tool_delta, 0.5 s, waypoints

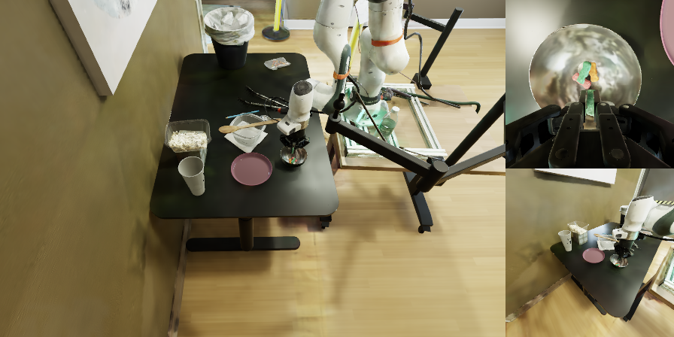R 185 976 835, 2 100 0, -99 1 15, 12. Camera 1037, 0 80 60, 100 0 0

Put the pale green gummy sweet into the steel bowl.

R506501514498501498489
